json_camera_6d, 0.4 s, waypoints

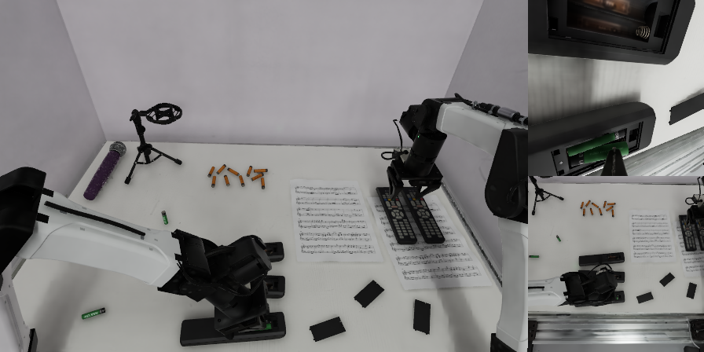R 361 47 839, -1 73 68, -100 2 -4, 62. L -5 285 639, 45 66 61, 89 -41 -21, 0. Camera 670, 2 -76 -65
{"right": {"position": [0.361, 0.047, 0.839], "rotation": [0.038, 0.680, -0.732, -0.999, 0.017, -0.036], "gripper": 0.062}, "left": {"position": [-0.005, 0.285, 0.639], "rotation": [-0.108, -0.632, 0.767, 0.888, -0.409, -0.212], "gripper": 0.000}}

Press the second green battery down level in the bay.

{"right": {"position": [0.361, 0.047, 0.839], "rotation": [0.038, 0.680, -0.732, -0.999, 0.017, -0.036], "gripper": 0.062}, "left": {"position": [-0.002, 0.293, 0.646], "rotation": [-0.109, -0.631, 0.768, 0.892, -0.403, -0.205], "gripper": 0.000}}
